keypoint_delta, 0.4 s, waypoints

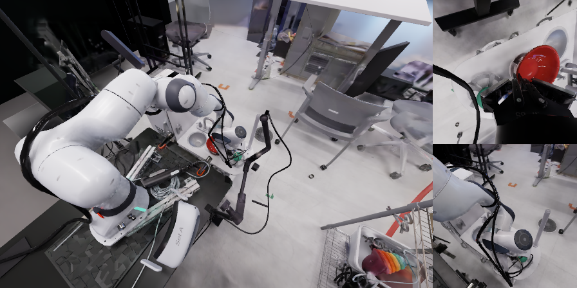R 56 954 591, -21 94 25, -53 -33 78, 7. Camera 1035, 1 83 56, 100 -1 0

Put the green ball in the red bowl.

R503504502513508479487492518
